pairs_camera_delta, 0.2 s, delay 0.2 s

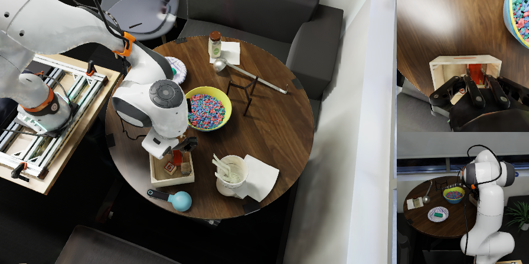R -70 70 833, -1 44 90, 99 -11 7, 28. Camera 817, 1 -44 -90

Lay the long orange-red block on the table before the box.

position x=+0 y=-33 z=-58 rotation rx=-0.1 ry=+0.1 rz=+0.0 grip=-28
